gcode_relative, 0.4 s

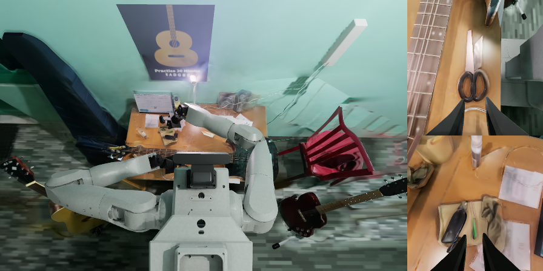R 551 215 107, -14 53 -83, 97 26 0, 21. L 276 134 111, 4 -54 -84, -100 -7 0, 26. Camera -29 4 1445, 36 -1 -93, 1 -100 2

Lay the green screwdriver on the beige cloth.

M2
